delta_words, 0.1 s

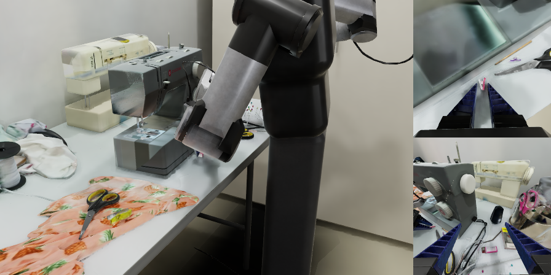R 70 396 1541, -96 28 -10, -10 1 99, 103. L -18 570 1226, -23 86 45, 82 -8 56, 26. Camera 586, 0 39 92, 100 0 0

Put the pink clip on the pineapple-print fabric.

L left 1 tipaway 0 close 26
